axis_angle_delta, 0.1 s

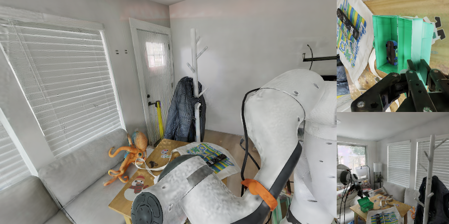R 395 248 109, 6 -67 -74, -6 74 -67, 15. Camera 242 572 604, 52 -78 -35, -85 -53 -9

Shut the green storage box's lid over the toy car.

position: -0.3 -0.3 0.2; rotation: -0.06 0.98 0.16 0.5; gripper: 0.0
